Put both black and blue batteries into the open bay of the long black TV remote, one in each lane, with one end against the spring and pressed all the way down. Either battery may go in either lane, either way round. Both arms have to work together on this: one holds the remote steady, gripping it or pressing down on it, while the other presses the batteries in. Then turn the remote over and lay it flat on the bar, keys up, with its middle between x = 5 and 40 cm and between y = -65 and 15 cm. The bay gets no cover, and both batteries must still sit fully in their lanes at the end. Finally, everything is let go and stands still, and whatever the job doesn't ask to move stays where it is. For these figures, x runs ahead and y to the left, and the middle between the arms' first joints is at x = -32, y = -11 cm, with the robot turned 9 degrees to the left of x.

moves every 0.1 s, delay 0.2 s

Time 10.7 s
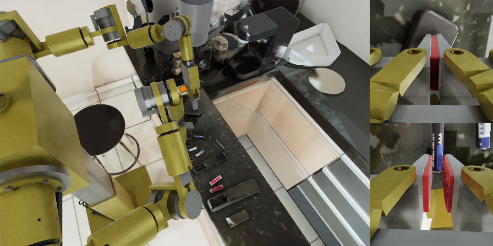C558 R495697356502599514520513403009e501653285 L512701396516591462535459416000e427645439

R478496552506510510492
R476499554506510510492e490482518
R475499554506510510492e492479516
R480499547505509509492
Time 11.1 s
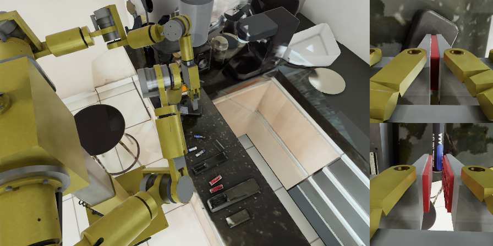C558 R486694375491597522505523403009e496649292 L512701396516591462535459416000e427645439

R480498545505509508492
R487504530503506505492e500479505
R494509515501503502492
R498506506
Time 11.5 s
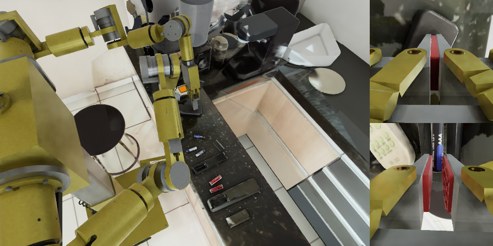C558 R477693395482593532488531406009e494640297 L512701395516591462535459416000e427645439

hold
hold
hold
R499499500501499505492
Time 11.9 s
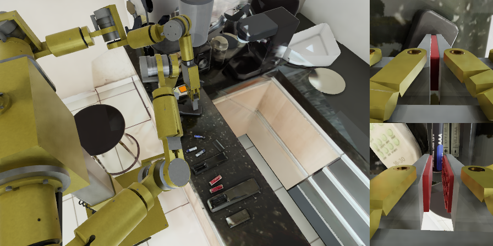C558 R476696398482593533486531406009e493638297 L512701395516591462535459416000e427645439

R497499500501499511492
R499502500500500509492
R500503500500500505492
R501506499
R501508499
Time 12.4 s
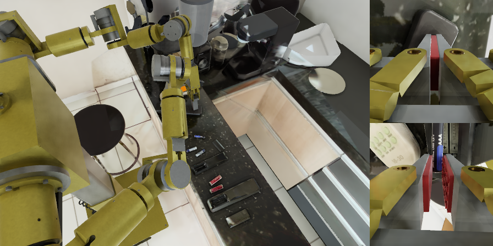C558 R475696398471590533483529406009e494638297 L512701395516591462535459416000e427645439

R500504500
hold
hold
hold
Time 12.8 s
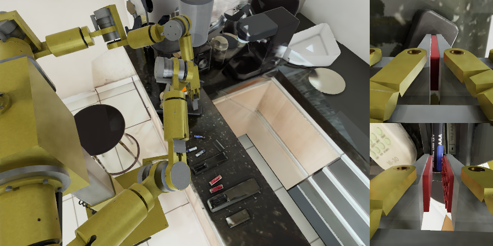C558 R475698398469589533483529406009e494640297 L512701395516591462535459416000e427645439

R502501500
R504502501500499500492
R504501500
R504500500
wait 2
